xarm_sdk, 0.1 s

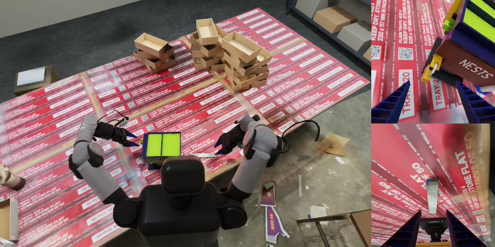R 354 -221 72, -2 48 -87, -100 4 4, 46. L 429 237 120, -1 -81 -59, -88 -28 39, 81. Camera -200 -37 1220, 55 -1 -83, -6 -100 -3
right.set_servo_cartesian([353.6, -221.3, 71.6, 177.2, 28.9, -93.4])
right.set_gripper_position(376)
left.set_servo_cartesian([429.4, 237.0, 119.9, 146.4, -44.9, -47.4])
left.set_gripper_position(667)

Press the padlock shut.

right.set_servo_cartesian([353.6, -221.2, 71.6, 177.3, 28.9, -93.3])
right.set_gripper_position(378)
left.set_servo_cartesian([427.2, 237.5, 117.8, 135.5, -44.5, -34.3])
left.set_gripper_position(676)
